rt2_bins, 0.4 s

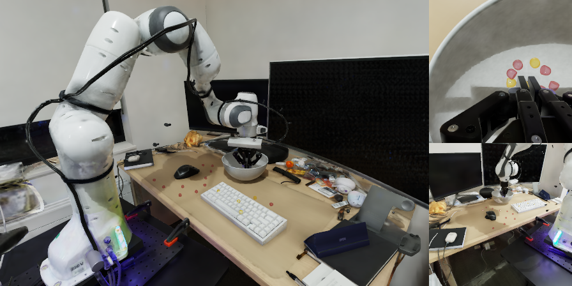R 591 -148 45, 0 0 -100, -26 97 0, 9. Camera -217 -560 503, 76 56 -34, 58 -81 -4

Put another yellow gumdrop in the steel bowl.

0 128 128 128 128 128 128 254
